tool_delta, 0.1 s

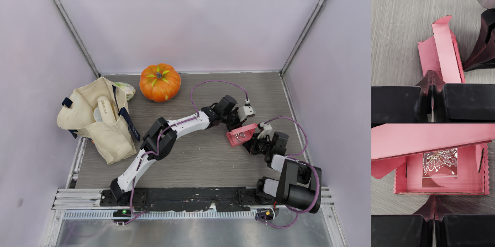R 283 940 422, -46 52 72, 88 35 31, 0. L 255 881 489, 83 55 9, 13 -2 -99, 0. Camera 962, -2 87 50, 100 2 0

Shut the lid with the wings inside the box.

R499500500500500500500 L517502489502504501500
